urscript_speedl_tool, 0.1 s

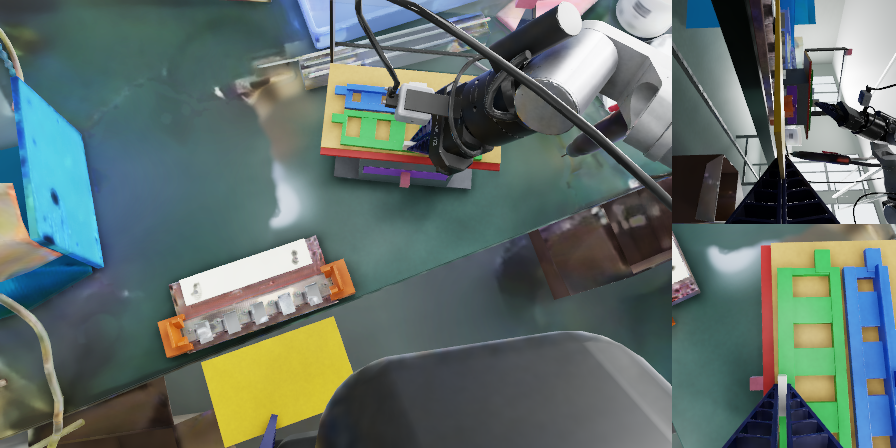R 112 783 312, -52 85 7, 12 -1 99, 7. L -94 891 -80, 19 0 98, 0 -100 0, 3. Camera 919, 0 97 24, 100 0 0

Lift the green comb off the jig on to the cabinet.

speedl(in_tool([0.000, 0.000, 0.000, 0.00, 0.00, 0.00]), a=5) # right
rq_move(211) # right
speedl(in_tool([-0.005, 0.101, 0.009, 0.00, 0.00, 0.00]), a=5) # left
rq_move(255) # left
